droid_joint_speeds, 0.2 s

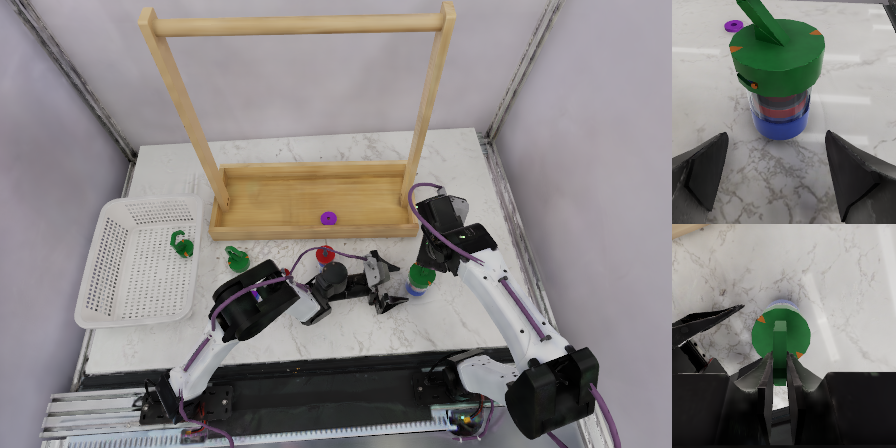R joints 14 70 60 -56 14 33, 252 -259 154, 46 -13 -88, -35 -94 -4, 10. L joints -57 137 63 72 27 3, 245 -205 39, 12 -99 -5, -99 -12 -2, 79. Camera -105 -36 965, 50 -2 -87, -6 -100 -1

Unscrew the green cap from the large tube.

[0.00, -0.02, -0.02, 0.01, 0.00, 0.00, 1.00, -0.01, 0.07, 0.04, -0.01, 0.00, 0.00, 0.07]
